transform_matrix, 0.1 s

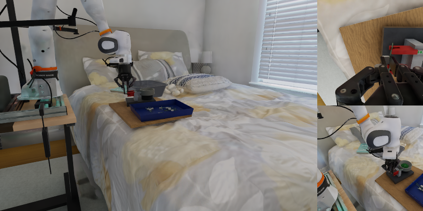R 423 -101 108, 2 -2 -100, 99 -15 2, 16. Camera 164 -1309 344, 35 90 -25, 93 -36 0
matrix: 0.152 0.988 0.017 0.423 0.988 -0.152 -0.023 -0.101 -0.020 0.020 -1.000 0.108; gripper: 0.016

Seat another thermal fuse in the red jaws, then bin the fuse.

matrix: 0.151 0.988 0.016 0.433 0.988 -0.150 -0.023 -0.103 -0.020 0.019 -1.000 0.107; gripper: 0.000
